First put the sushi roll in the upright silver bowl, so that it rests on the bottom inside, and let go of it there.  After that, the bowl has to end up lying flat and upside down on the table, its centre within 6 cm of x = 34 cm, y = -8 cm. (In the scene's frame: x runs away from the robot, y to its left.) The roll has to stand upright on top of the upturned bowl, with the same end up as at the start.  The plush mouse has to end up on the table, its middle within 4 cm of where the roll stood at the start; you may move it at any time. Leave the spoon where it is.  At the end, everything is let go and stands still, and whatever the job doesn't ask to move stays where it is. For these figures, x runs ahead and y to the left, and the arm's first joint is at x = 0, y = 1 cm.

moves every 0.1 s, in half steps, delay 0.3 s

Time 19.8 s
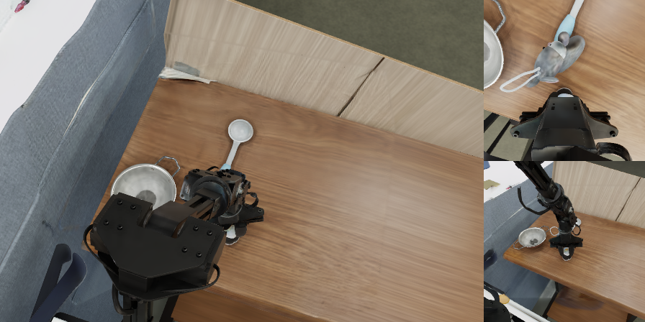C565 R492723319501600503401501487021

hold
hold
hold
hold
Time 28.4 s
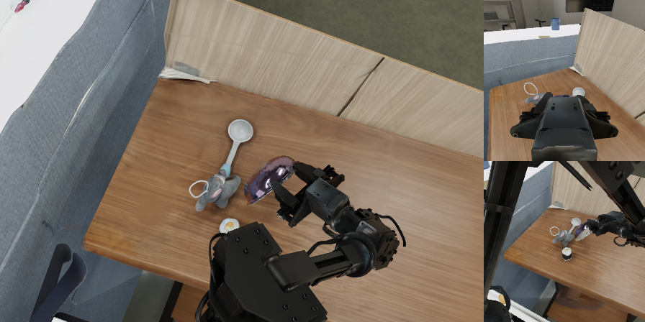C565 R511696330434529570428501431037

R535548469
R535548473
R536546477
R534548479
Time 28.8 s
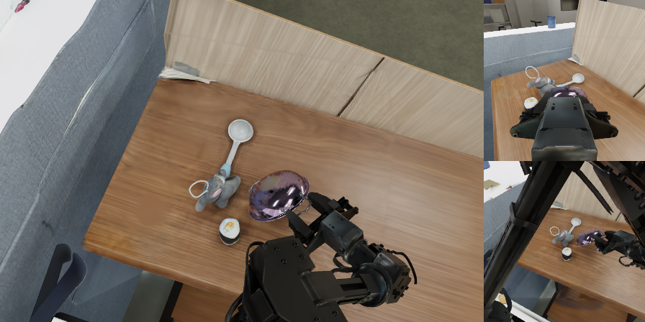C565 R516703323436528571425498434037

R531552483
R530554487
R526542492
R521530495
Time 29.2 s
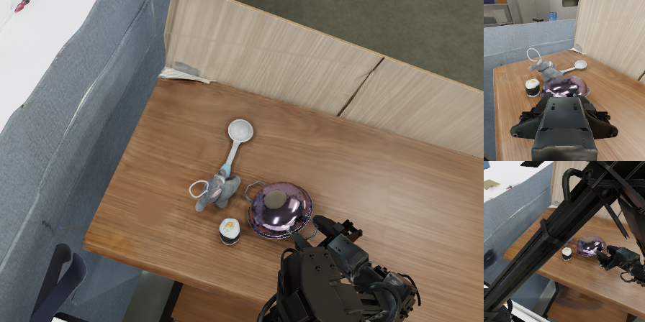C565 R519715318434527570426496433037

R518516499503500494500
R518510499501500494500
R518504499501500494521
R518500501503500492521
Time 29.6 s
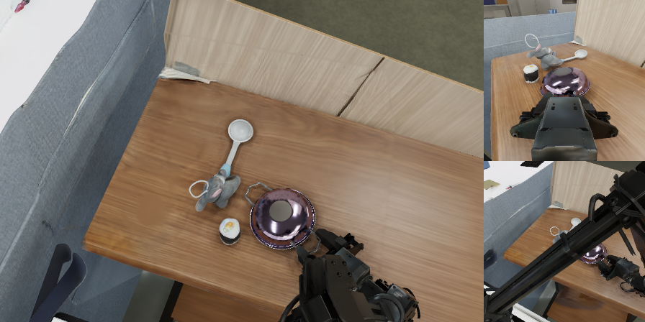C565 R520722316434526570426495433037

R518500501503500494512
R518500503
R518498503501500494500
R510498500
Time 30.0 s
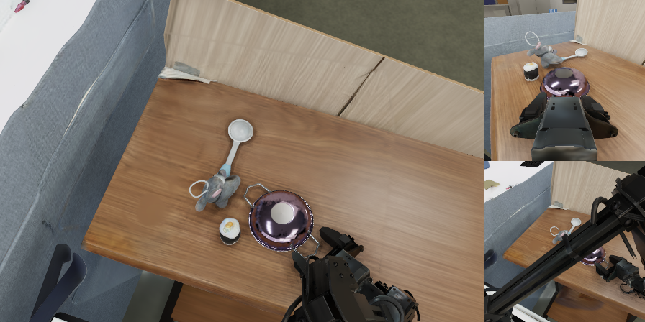C565 R520723316434526570426495432055

R506500501
R506500501
hold
hold
